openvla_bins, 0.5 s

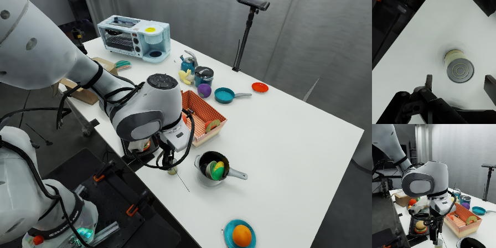R -55 129 678, -1 66 75, 7 -75 66, 71. Camera 698, 0 -66 -75

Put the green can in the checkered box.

128 128 128 128 129 128 202
